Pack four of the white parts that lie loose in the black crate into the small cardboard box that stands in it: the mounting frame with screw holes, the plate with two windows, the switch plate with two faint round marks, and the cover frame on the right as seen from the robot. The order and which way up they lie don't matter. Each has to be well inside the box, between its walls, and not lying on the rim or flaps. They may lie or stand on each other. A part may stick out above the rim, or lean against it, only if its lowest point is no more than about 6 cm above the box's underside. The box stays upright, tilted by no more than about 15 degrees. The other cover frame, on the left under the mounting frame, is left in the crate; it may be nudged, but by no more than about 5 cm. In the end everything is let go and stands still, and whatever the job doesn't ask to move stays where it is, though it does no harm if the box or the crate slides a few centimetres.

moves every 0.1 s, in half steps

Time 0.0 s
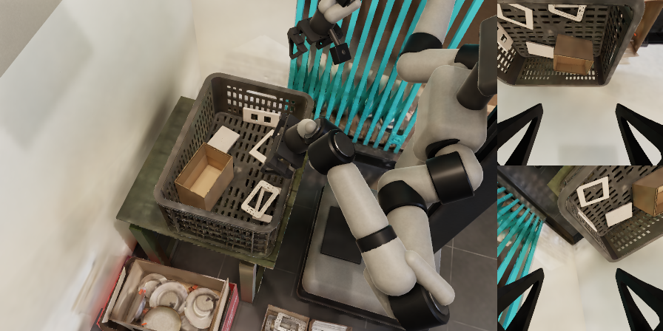C560 R537702454473596510419483444089e629673493 L512701375448584518469501405089e570678289

R498500504e502502500
R497504516500500502500e506508502
R492504531500500506500e512516505
R487506543499498508500e516524505
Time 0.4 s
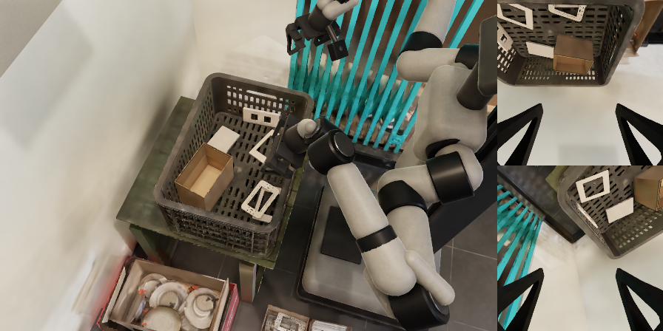C560 R536703458471595510419481445089e631675493 L512701375448584518469501405089e570678289

R485506547499494510500e518530505
R484514549497494512500e518538505
R483518545495492512500e516546507
R484524533493486512500e508548507
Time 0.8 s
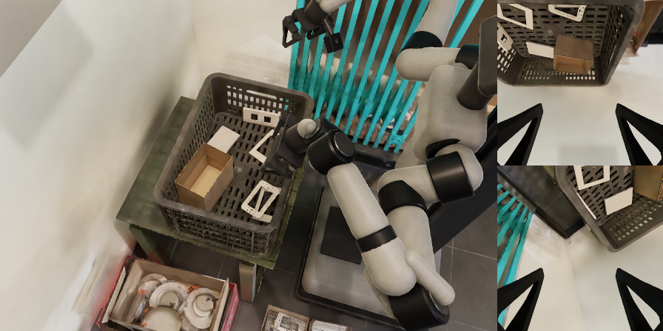C560 R533706468464593507423475441089e633682494 L512701375448584518469501405089e570678289

R482526521493484512500e502556506
R480516497495478516500e494560502
R477506482497474518500e488550499
R480520470495474512500e484548497
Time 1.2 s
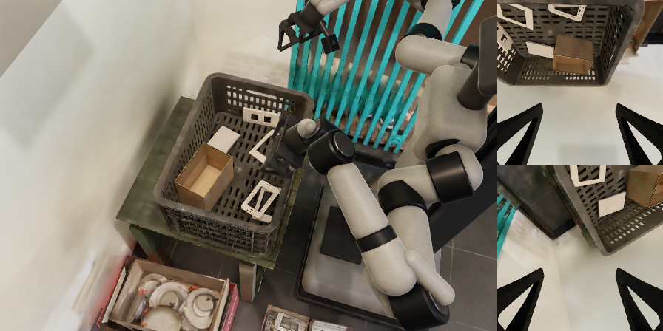C560 R529711469457590499433467433089e633691494 L512701375448584518469501405089e570678289

R483520463495476510500e480544495
R485512461497476510500e482536495
R488508465499480508500e484526495
R494506475498488506500e490516497
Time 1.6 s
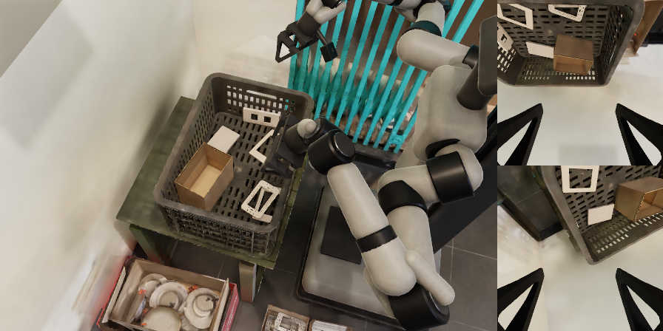C560 R526715463453588490446462425089e629699493 L512701375448584518469501405089e570678289

R499500486500494504500e498506498
R503502492
R502504494
R502504496
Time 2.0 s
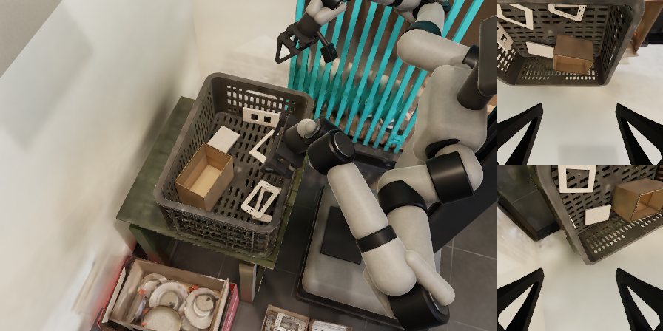C560 R526715462452587489447462424089e629699493 L512701375448584518469501405089e570678289

R502504496
R502502496
hold
hold
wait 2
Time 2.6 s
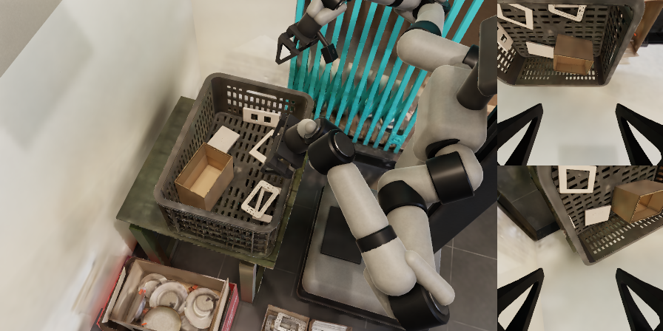C560 R526715462452587489448462423089e629699493 L512701375448584518469501405089e571678289

R500500500500500500460 L498500494
R500500500500500500460 L497498488
R481524487500500500472 L494494473
R464548475500500500493e479468509 L489492461
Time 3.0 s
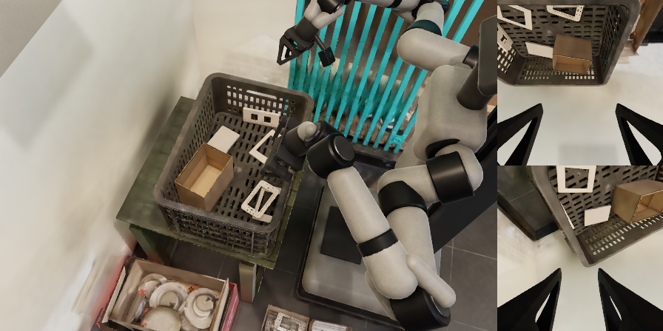C560 R523720459452587488449462423045e626699493 L511700372448583519468501405089e572680288

R458562467505496492500e455462507 L486494449
R452554474513494487500 L486494443
R445546478524488478500 L485492435
R444540474534480468500 L483492433
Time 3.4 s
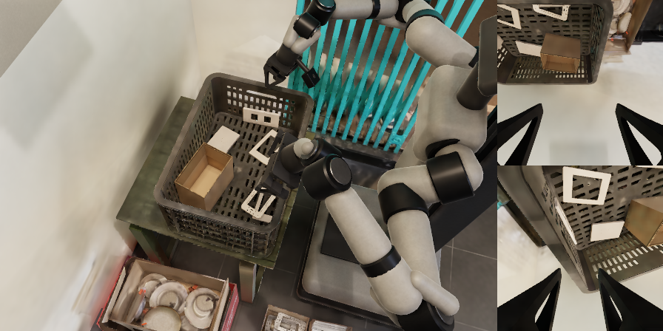C560 R517734455465594495448476418045e615698492 L509699362447583518469501405089e575685287

R444542466537474465500e361488454 L485494433
R444544466537474465500e364464444 L485494433
R451546478539476465500 L487492435
R455548479537478465500 L486494439
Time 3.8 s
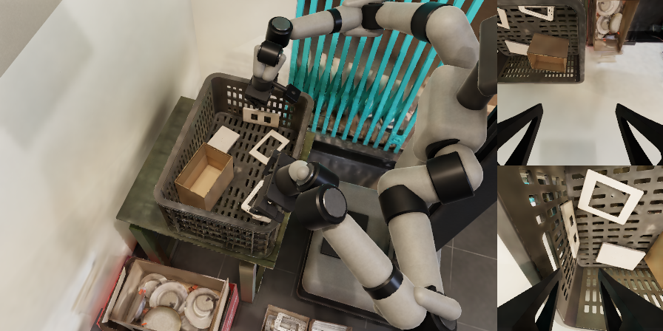C560 R508749449496598520465517408045e586693480 L505697347447583518469501405089e578690286

R473552492530480470500e405442425 L490496449
R482548505526484478500 L491496455
R491538511513492487500 L494498468
R501536510507496492500e482490477 L494500475
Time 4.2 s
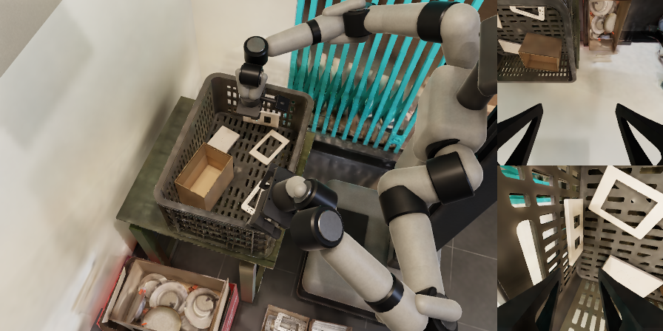C560 R504758449507594533478534409045e573688469 L504696339447583518469501405089e578692285

R504522504e491484489 L499502488
R504506506 L498502494
R496492506
R498496504
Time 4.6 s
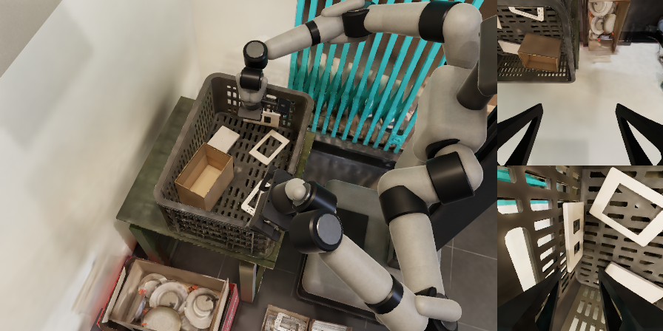C560 R505761450508594534479535409045e573686467 L503696339448583518469501405089e579692285

R500498504
hold
R501520520
R501544538
R505556536
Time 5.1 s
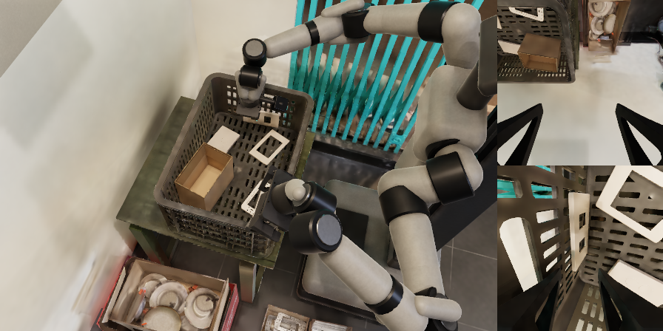C560 R504764455507593535478536409045e572688467 L503696339448583518469501405089e579692285

R513558521e495504490
R506544502e489494485
R498530500
R494518502
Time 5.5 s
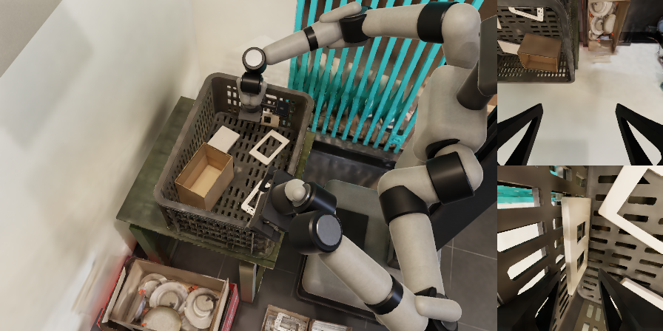C560 R505772457508593535480536409045e571689465 L503696338448583518469501405089e579692285

R500518500
R502514498
R504510500e498496496
R502506500
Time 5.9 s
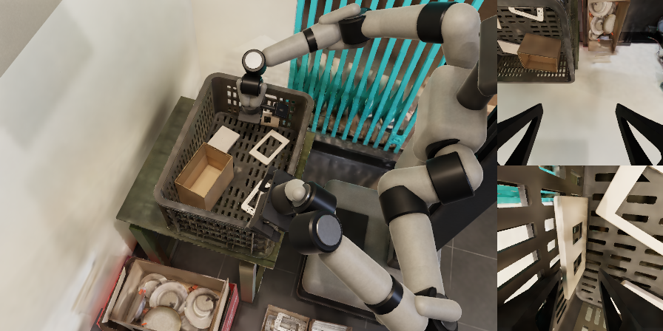C560 R505774456508594534479535409045e571690465 L503696338448583518469501405089e579692285

R502504500
hold
hold
hold
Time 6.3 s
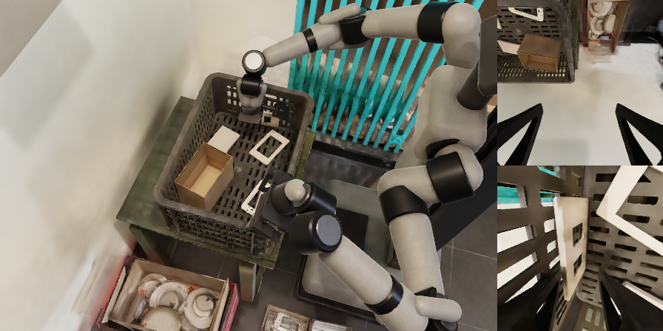C560 R505774456508593535479535409045e571689465 L503696338448583518469501405089e579692285

hold
hold
hold
R500500500502502500460
R500500500502502500460
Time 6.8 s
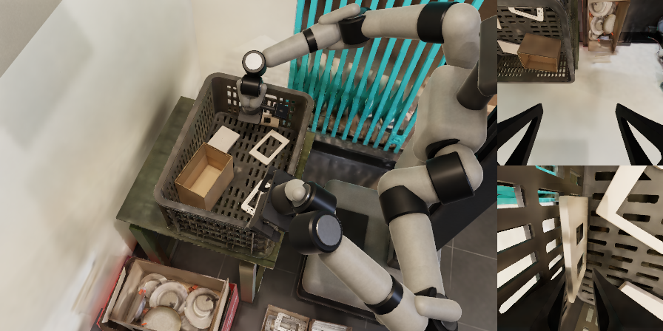C560 R505775456508593535478536409020e571689465 L503696338448583518469501405089e579692285

R500500500500500500470
R502500500500500500490
R502500502500500500495
R500500502500500500495
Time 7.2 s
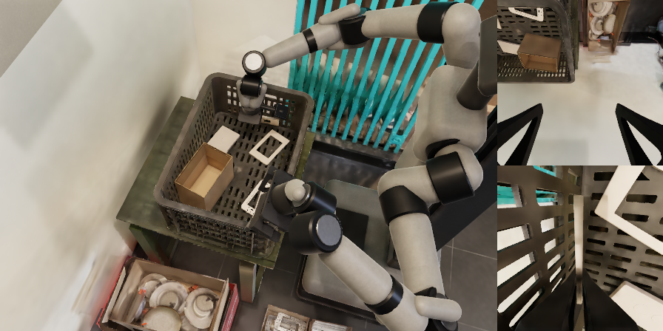C560 R505775456508593535478536409006e571689465 L503696338448583518469501405089e579692285

R500500502500500500495
R500488498
R498474494
R495446482500512504495
R490424469497524510495
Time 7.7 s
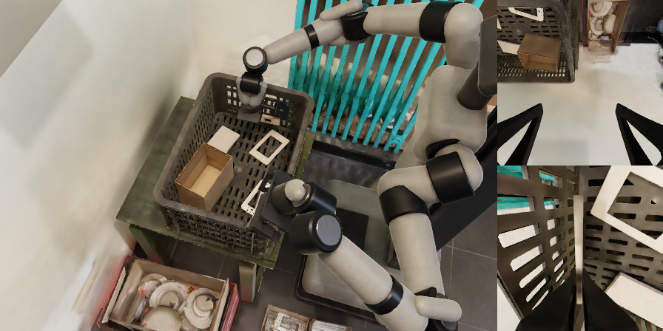C560 R505770454509594534475535410006e571686466 L503696338448583518469501405089e579692285

R487418463495538518495
R486424465492550522495e523434520
R490438467492554522495e519438513
R483438465492554524495
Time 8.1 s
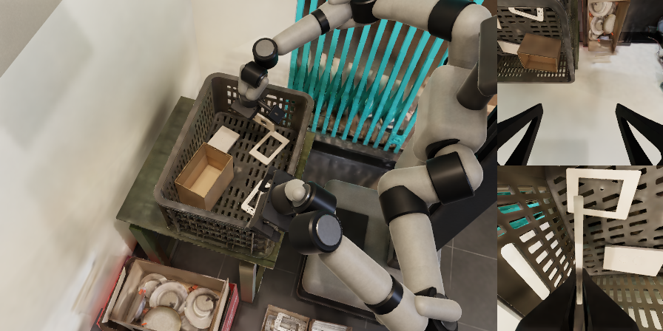C560 R502754444505597526438523425006e576675470 L503696338448583518469501405089e579692285

R477438454490554523495
R479448452490554523495
R480456448490554521495
R478460444490554521495e489476481
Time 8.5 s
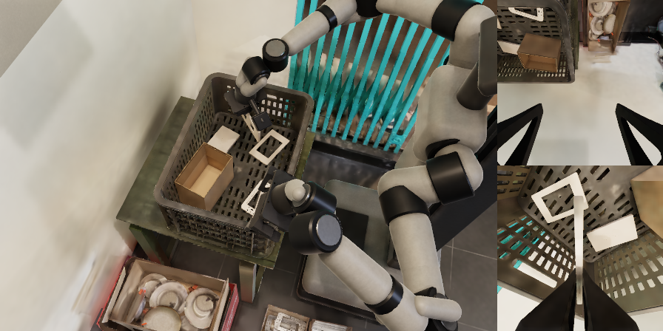C560 R498743436498598518410506458006e576671469 L503696338448583518469501405089e579692285

R472464438490552523495e478480470
R469462430490550523495
R467470427490550523495
R465476427488552523495
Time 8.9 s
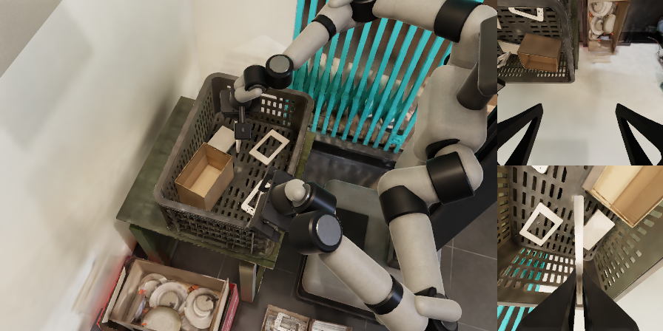C560 R492737424488598515401489496006e571670462 L503696338448583518469501405089e579692285

R461482423488552523495
R459490427488552523495
R456504421488550521495
R450508416490548521495
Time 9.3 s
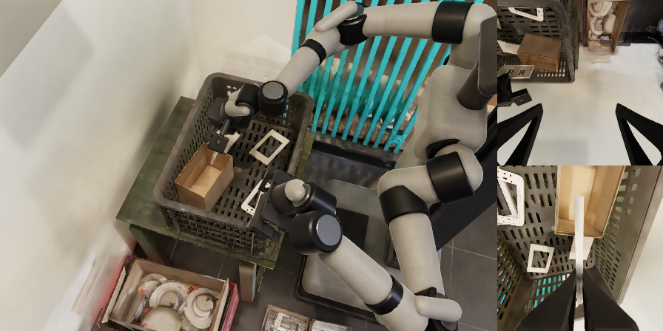C560 R483735411478596515410474536006e562675447 L503696338448583518469501405089e579692285

R452516416493532516495
R458524419493518510495
R474518450496508504495
R492510475
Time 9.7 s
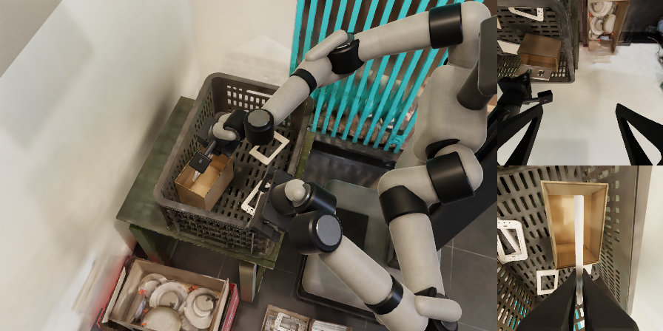C560 R476739399475596515417471548006e557680431 L503696338448583518469501405089e579692285

R497502492
R496502502
R496500502
R496500502
R496500502
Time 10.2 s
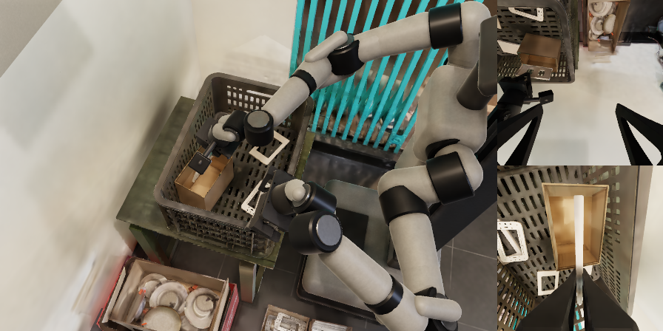C560 R476739399475596515417471548006e557681430 L503696338448583518469501405089e579692285

hold
hold
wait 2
R492526503
R481552507
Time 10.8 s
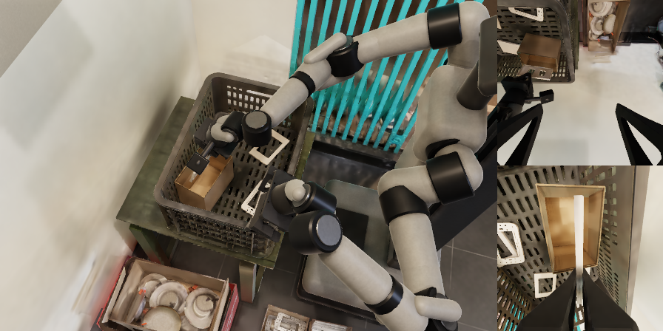C560 R474742400474595515418470548006e557683430 L503696338448583518469501405089e579692285

R483572507500498500495
R484572505
R486568501
R490566501
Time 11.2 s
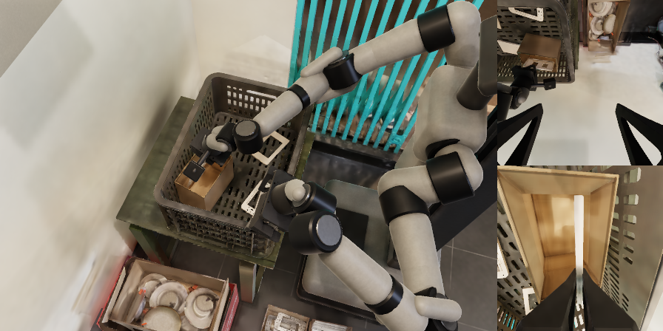C560 R470756402473595516417469547006e557690426 L503696338448583518469501405089e579692285

R492562497
R492558497
R494548496
R496542494
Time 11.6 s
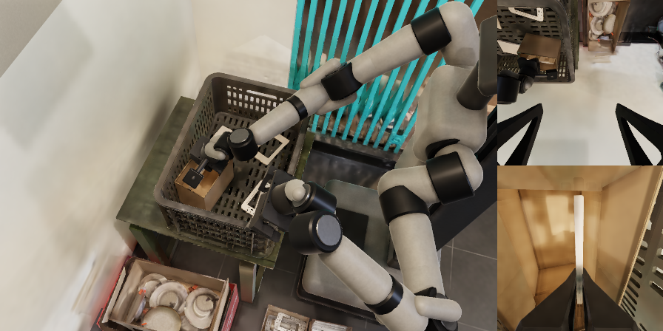C560 R468767404474595516417469547006e557694421 L503696338448583518469501405089e579692285

R497526492
R499518492
R499506492
R500500494
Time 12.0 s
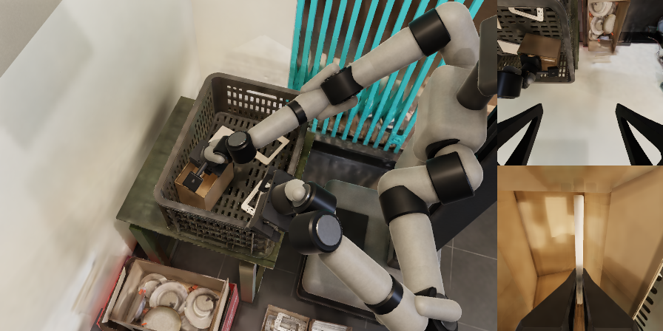C560 R468771403474595515417470547006e557694418 L503696338448583518469501405089e579692285

R498498494
hold
R500498494
R500498496
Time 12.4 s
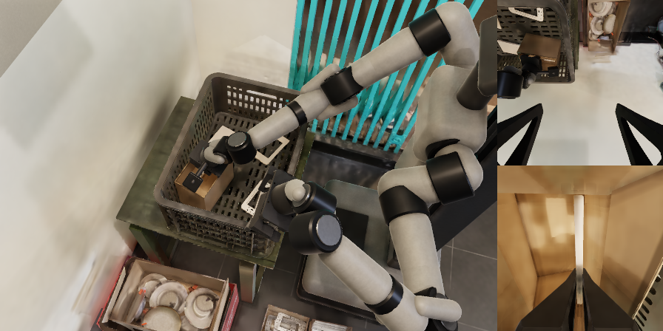C560 R468770403473595515417469547006e557694417 L503696338448583518469501405089e579692285

hold
hold
hold
R500500500498500500514
R502500500498500500507
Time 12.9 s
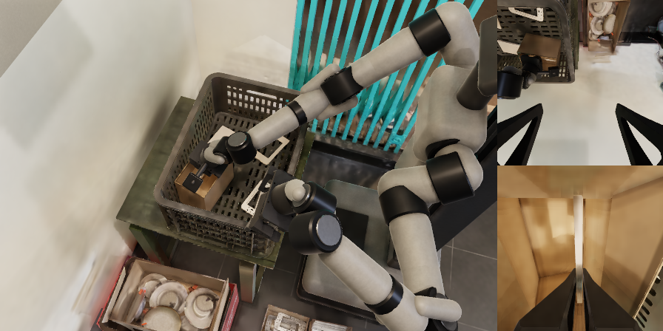C560 R468770402473595514417470547011e557694418 L503696338448583518469501405089e579692285

R502488502502500500505
R506480500
R510450499496500500500
R514428505
